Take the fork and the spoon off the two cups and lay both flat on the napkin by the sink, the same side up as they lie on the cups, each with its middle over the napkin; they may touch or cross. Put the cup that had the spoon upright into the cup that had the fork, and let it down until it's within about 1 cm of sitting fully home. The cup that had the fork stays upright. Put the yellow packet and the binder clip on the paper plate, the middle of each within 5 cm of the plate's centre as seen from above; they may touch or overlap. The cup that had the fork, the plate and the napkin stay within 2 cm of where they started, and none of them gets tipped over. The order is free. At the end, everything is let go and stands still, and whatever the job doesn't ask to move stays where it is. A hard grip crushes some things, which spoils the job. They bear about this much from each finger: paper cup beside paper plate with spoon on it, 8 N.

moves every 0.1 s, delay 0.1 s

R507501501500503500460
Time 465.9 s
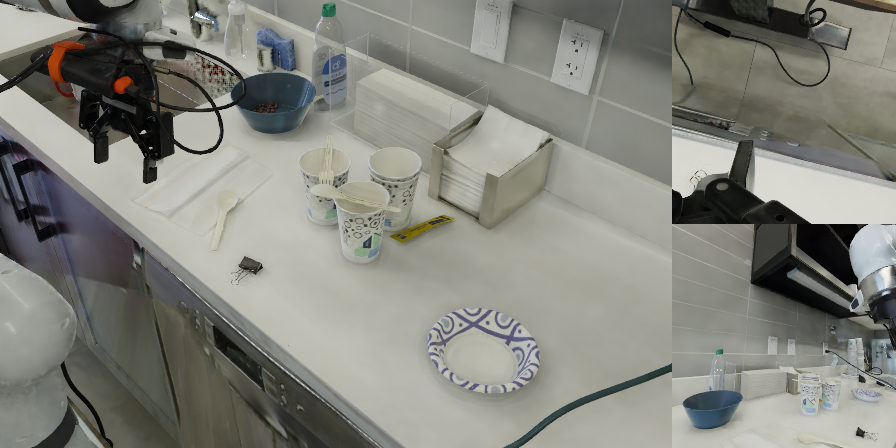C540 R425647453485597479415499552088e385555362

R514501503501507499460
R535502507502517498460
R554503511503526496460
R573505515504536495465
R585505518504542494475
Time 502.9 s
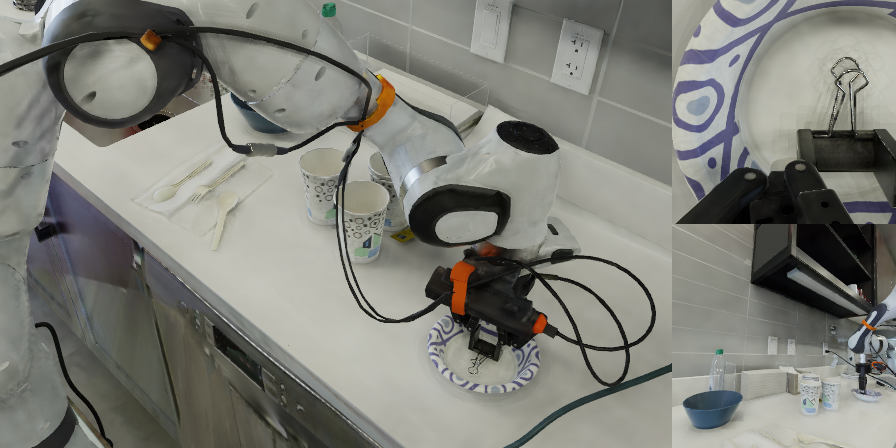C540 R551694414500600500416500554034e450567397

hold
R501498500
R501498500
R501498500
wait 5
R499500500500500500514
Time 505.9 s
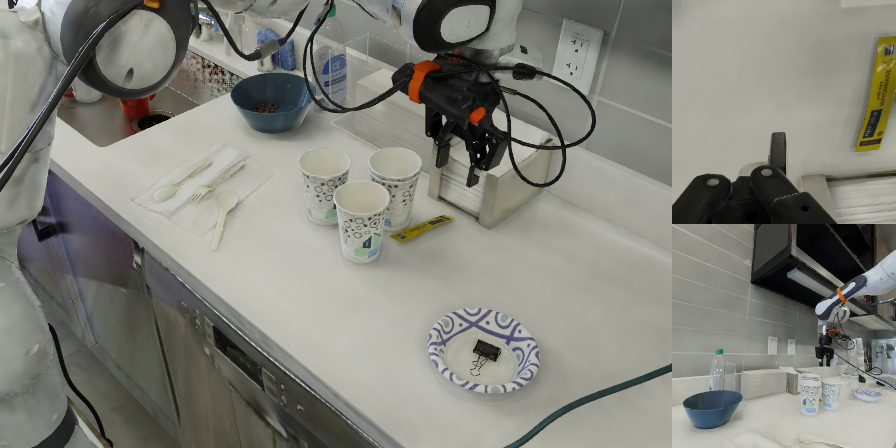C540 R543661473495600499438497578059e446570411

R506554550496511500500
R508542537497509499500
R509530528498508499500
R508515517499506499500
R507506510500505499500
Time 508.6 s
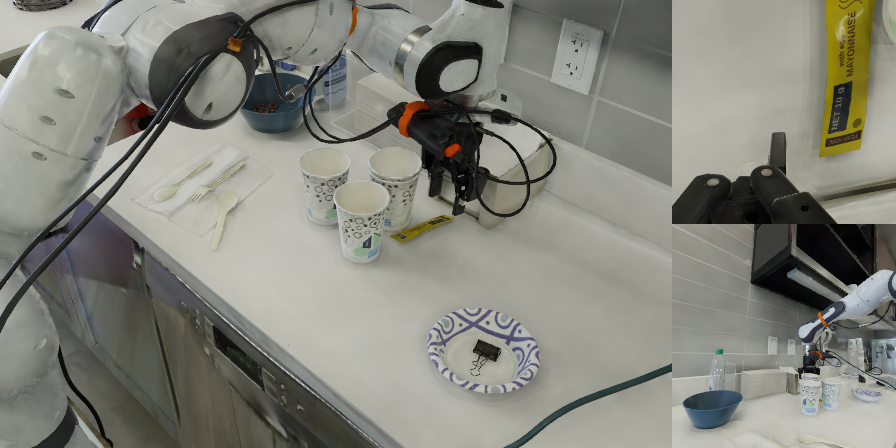C540 R545688488494600495447501585059e455586423

R496517497
R495512497
R495511497
R495510497
R496509498
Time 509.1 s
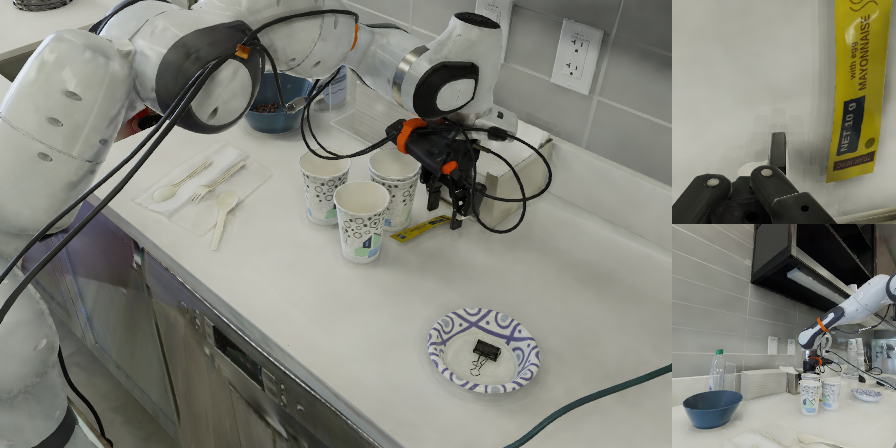C540 R545694487495600495447501585059e456587424

R496508498
R497507498
R497506498
R497506498
R497507498
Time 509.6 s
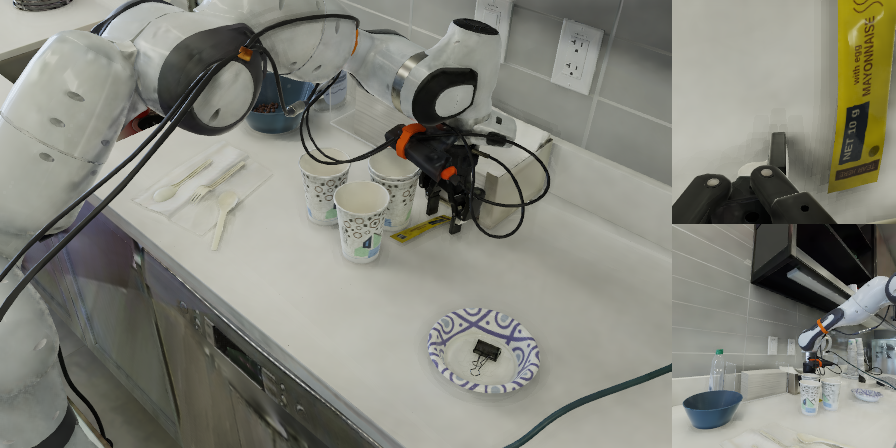C540 R545696487495600495447501585059e456588425

R497507498
R496506498
R496505498
R496505498
R496505498
R496505498
R496505498
R496505498
R496505498
R496502498
R496500498
R496500498501500501460
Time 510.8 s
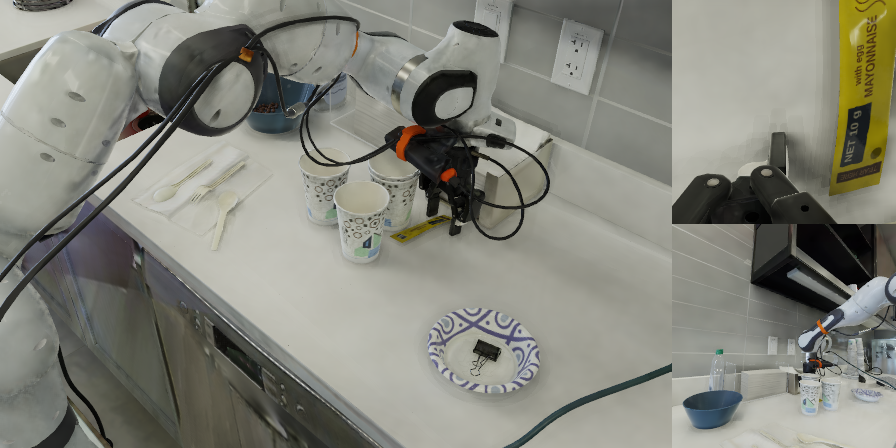C540 R545697487495600495447501585059e456588425

R496500498501500501460
R497500497501500501460
R498502494500500501460
R499503493500500501463
R499503492500500501472
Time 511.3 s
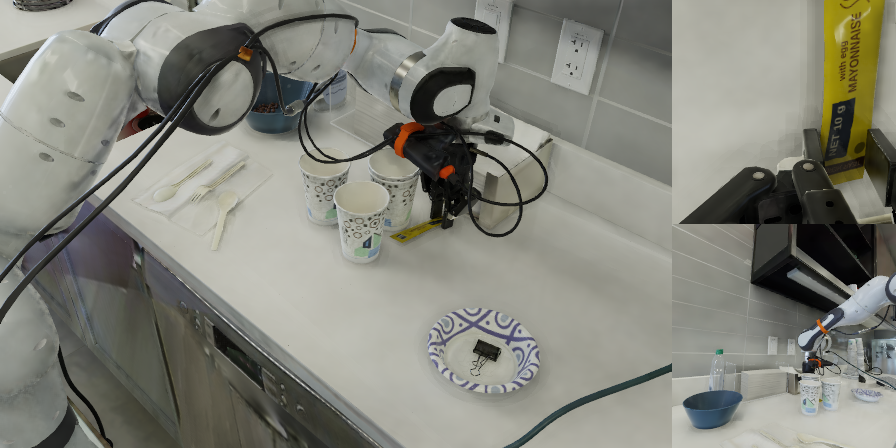C540 R544696489495600496447500584027e456588425

R499504492500500501473
R498504492500500501476
R498504492500500501476
R498504492500500501477
R497501492500500501523
